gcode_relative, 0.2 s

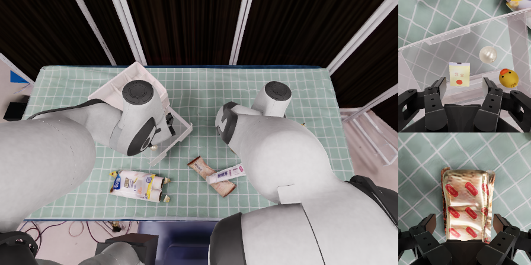R 492 -193 71, 0 -1 -100, -58 -82 1, 85. L 460 166 126, 10 6 -99, -54 84 -1, 54. Camera 178 -7 869, 36 2 -93, 8 -100 1

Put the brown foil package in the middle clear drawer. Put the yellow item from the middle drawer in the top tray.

T2 G91 G1 X1.4 Y-2.5 Z0.4 A-0.1 B-0.1 C-0.4 S53.8
